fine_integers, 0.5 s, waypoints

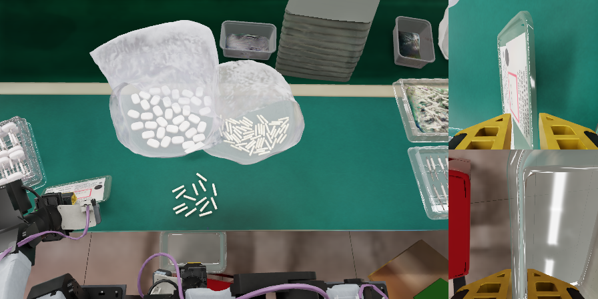R 73 50 -71, 49 1 -87, 87 0 49, 7. L 213 330 79, 54 -16 -83, -84 -15 -52, 16. Camera 8 4 869, 40 -4 -91, -1 -100 3
7303,5002,-7060,19336,19359,5198,708,21332,32955,7903,-20658,18705,-7731,1643

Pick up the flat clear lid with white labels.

7300,5011,-7061,19342,19360,5204,340,21688,32658,9049,-21073,18725,-7767,0
